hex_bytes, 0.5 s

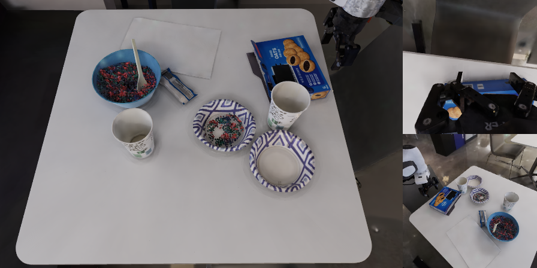R 349 623 557, 0 100 1, 11 1 -99, 89. Camera 669, 0 89 45, 100 0 0

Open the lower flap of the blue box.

7E27FA8707FD7FB7F5000
